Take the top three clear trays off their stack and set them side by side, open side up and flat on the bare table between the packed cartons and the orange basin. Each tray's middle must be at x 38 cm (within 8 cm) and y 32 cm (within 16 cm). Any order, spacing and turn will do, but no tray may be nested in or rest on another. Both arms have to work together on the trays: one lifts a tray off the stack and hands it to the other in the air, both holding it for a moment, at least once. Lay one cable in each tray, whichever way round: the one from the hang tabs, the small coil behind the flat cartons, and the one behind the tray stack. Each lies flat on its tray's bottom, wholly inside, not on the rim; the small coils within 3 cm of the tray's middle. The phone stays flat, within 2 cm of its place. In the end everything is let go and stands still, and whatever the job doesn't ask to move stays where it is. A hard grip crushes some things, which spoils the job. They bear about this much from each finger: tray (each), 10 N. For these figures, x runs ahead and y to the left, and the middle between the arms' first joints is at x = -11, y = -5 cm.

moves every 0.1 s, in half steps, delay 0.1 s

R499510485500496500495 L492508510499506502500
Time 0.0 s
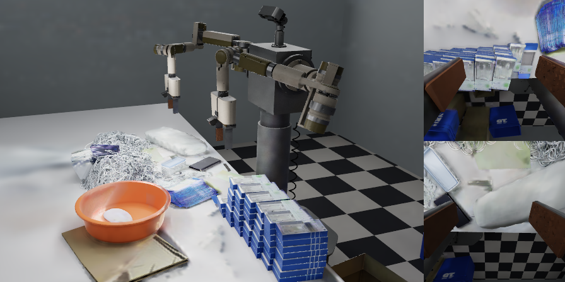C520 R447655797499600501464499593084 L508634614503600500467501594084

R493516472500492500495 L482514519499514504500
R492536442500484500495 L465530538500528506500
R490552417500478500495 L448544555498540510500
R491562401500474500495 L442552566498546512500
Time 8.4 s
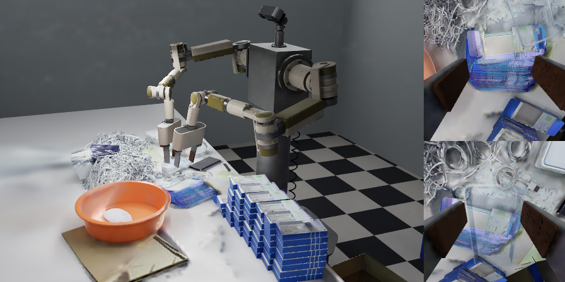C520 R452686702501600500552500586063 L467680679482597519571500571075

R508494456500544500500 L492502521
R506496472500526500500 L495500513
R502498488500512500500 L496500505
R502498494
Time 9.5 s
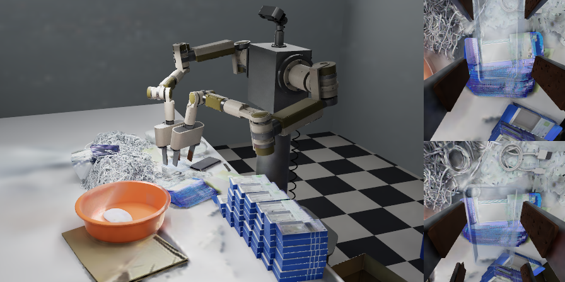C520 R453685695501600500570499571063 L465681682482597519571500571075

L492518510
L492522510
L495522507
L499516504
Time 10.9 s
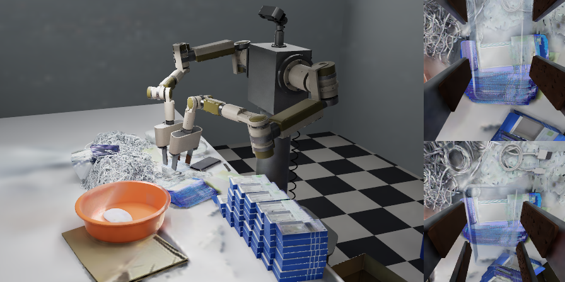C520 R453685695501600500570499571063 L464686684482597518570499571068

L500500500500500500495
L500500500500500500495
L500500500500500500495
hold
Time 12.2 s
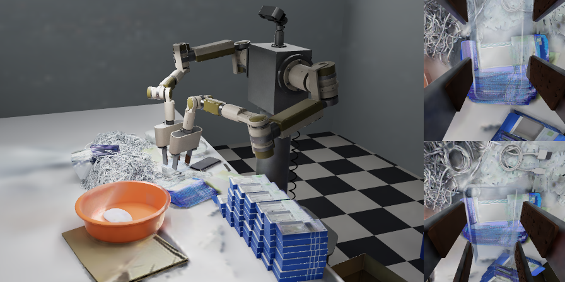C520 R453685695501600500570499571073 L464686684482597518570500571062

R500500500500500500505
hold
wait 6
R493498508 L507500492
R483494517 L514502486
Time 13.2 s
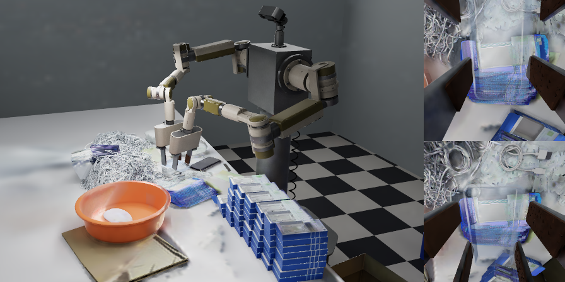C520 R453685695501600500570499571078 L464686684482597519571500571062

R471490534500494500500 L526504458500490500500
R462488546500488500500 L535506432500482500500
R467498550500472500495 L538510401500470500500
R480508548500454500495 L538514384500458500500
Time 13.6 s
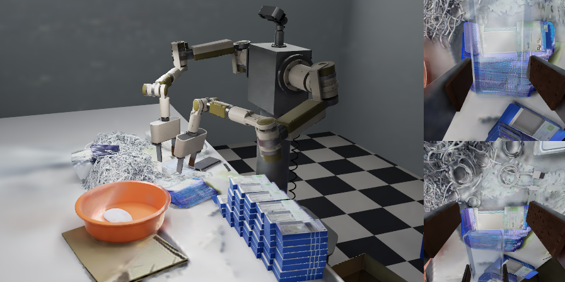C520 R446683704501600500561500579075 L470687671480597516561500579062

R489514547500446500500 L539518376500454500500
R492516546500442500500 L540518374498454499500
R494518547500442500500 L542518373498452499500
R494518547500442500500 L540516374500452500500
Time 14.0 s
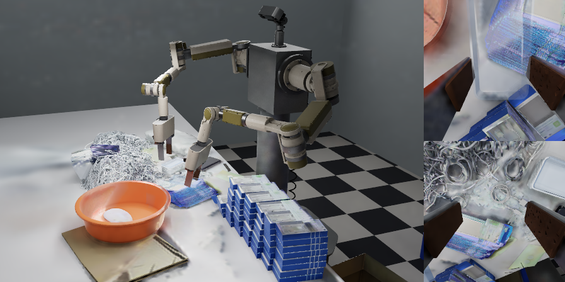C520 R445686713500600500522500598074 L479691645475597508530500595062

R494518547500442500500 L540516374500452500500
R494518547500442500500 L540516372500452500500
R494520545500442500500 L542518373500454500500
R494520545500442500500 L542518373498454499500
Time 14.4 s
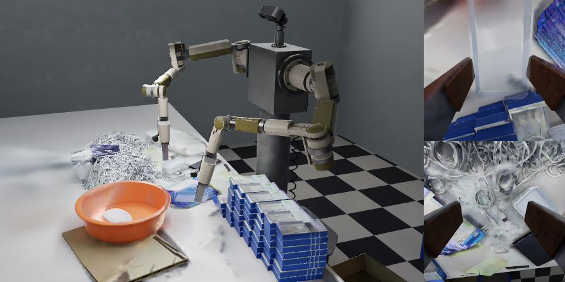C520 R443690723500600500476500597074 L487694619474596499496499600062

R495518547500442500500 L541520381498456499500
R495518547500442500500 L539524387500458500500
R494518547500442500500 L537544409501472498500
R494518545500442500500 L536560430501484498500
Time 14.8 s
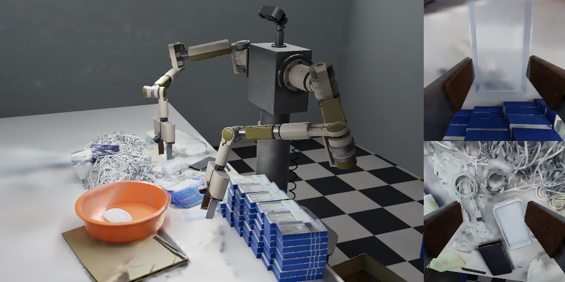C520 R442694732500600500436500577074 L494700597475596492468500595062

R498524540500456500500 L530562453500494500500
R503530533501470498500 L526562465
R507536526501486498500 L517548483
R510538519 L510534491
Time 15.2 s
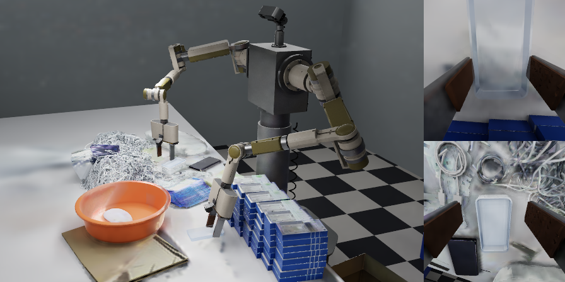C520 R442699739500600499419501559074 L499712590475597491466500594062

R510530514 L503520497
R507520509 L503510499
R503508503 L502504501
hold
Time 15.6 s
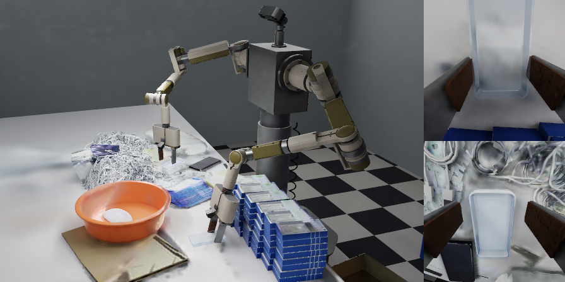C520 R444704741501600500419501559074 L500715589475597491466500594062

hold
hold
L500500500500498500512
L500500500500500500512
hold
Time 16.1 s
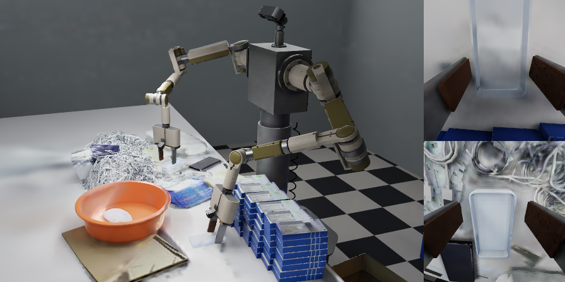C520 R444704741501600500419501559074 L500715589475597491465500594074

hold
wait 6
R501504503 L500492500
R503508503 L500484500
R507512505 L493462506
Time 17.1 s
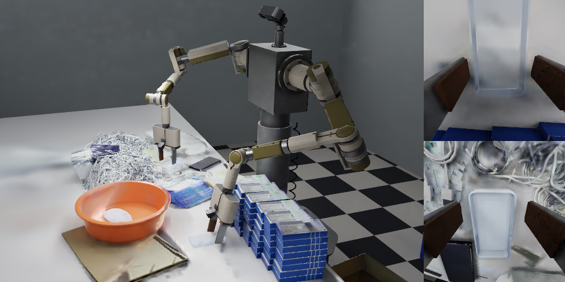C520 R444704741501600500419501559074 L500714589476597491466500594074

R509516505 L489444513
R507516505 L478434526
R504514506 L472430535
R503510503 L476446530
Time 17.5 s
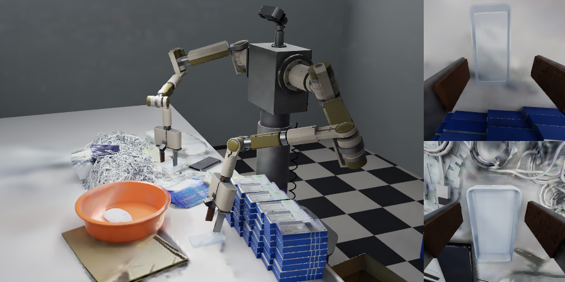C520 R445707742501600500419501559074 L497701594476597491466500594074

R503506503 L482464519
L492484510
L496496505
hold
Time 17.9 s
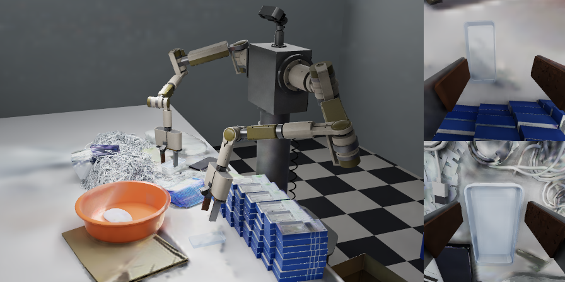C520 R446708742501600500419501559074 L494696597475597491466500594074

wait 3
R500500500500498500495 L495496515500506500500
R500500500500498500495 L491492531500514500500
R498500499500500500495 L481482563500532500500
R498500499500500500495 L471474590500546500500
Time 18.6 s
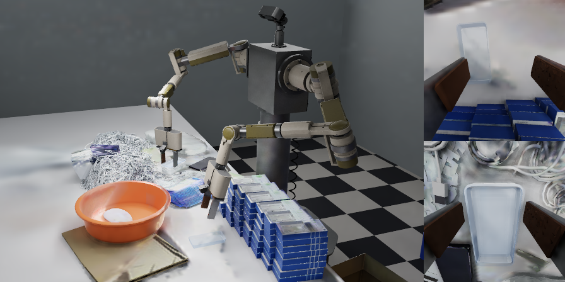C520 R446708742501600500419501559068 L493695603475597494477500597074

R500500500500500500495 L465470608500552500500
R500500500500500500495 L464470615500554500500
L464468617500556500500
L464468617500556500500
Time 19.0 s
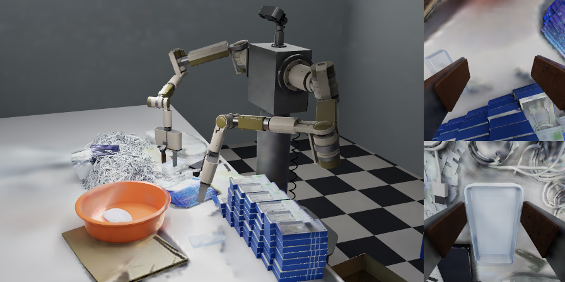C520 R446708742501600500419501559063 L485688627475597504518500598074

L464468617502556501500
L464468617502556501500
L464470610500552500500
L468472605500550500500
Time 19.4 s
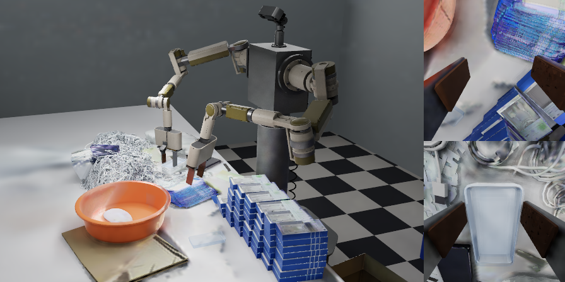C520 R446708742501600500419501559063 L478682650479597514555500583074

L476478577499536502500
L485486548499522502500
L494494521500510500500
L499498508
